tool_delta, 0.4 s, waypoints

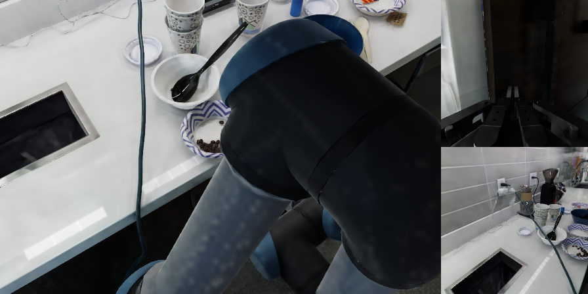R 76 867 486, -43 63 65, 34 78 -53, 1. Camera 811, 0 84 54, 100 0 0

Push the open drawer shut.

R500489513500500500499
